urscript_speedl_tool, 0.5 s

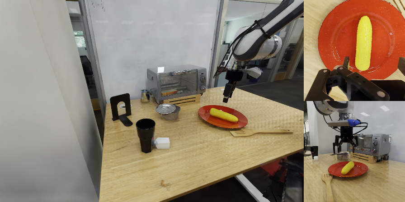R 406 295 630, -3 100 -2, -66 -3 -75, 88. Camera 421, -1 42 91, 100 2 0

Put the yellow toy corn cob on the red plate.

speedl(in_tool([0.000, -0.002, -0.001, 0.00, 0.00, 0.00]), a=5)
rq_move(1)
